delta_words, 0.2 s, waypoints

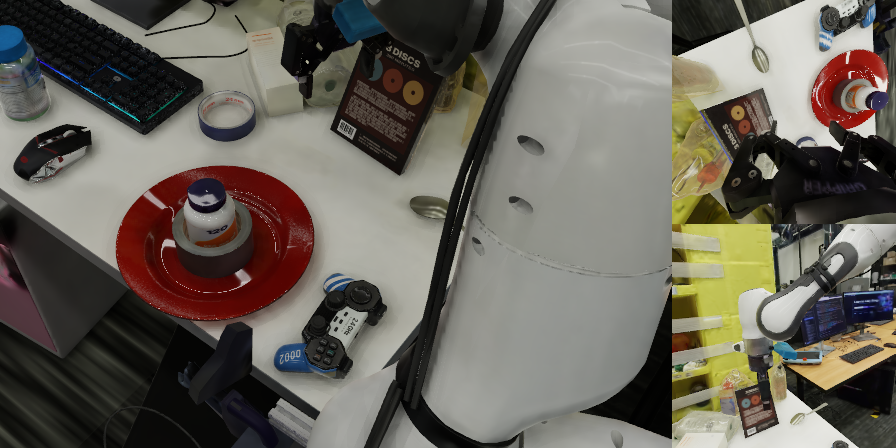R 9 697 801, -6 100 -6, -84 -8 -53, 88. Camera 875, 1 77 63, 100 -1 0

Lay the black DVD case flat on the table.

R right 21 up 5 away 30 tipnear 2 ccw 5 tipleft 4 close 1
